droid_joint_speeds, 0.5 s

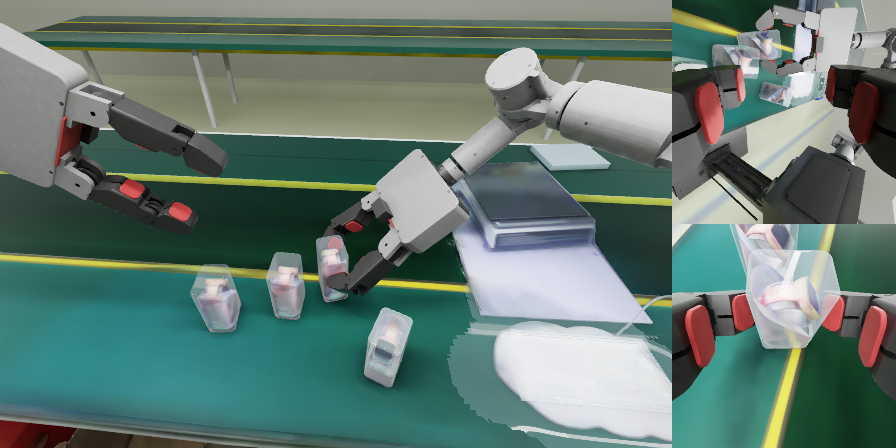R joints 13 99 -44 -25 2 -74 97, 569 13 75, -12 70 -70, 98 18 1, 52. L joints -164 -65 102 -73 -96 114 -54, 528 211 302, 0 -82 -57, 1 -57 82, 106. Torso joints 406. Base. Head 0 42. Camera 134 2 595, 74 0 -67, 0 -100 -1

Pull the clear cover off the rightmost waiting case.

[0.32, -0.19, -0.09, -0.78, 0.14, 0.61, 0.12, 0.61, 0.00, 0.00, 0.00, 0.00, 0.00, 0.00, 0.00, 0.00, 0.000, 0.000, 0.000, 0.002, 0.00, 0.00]
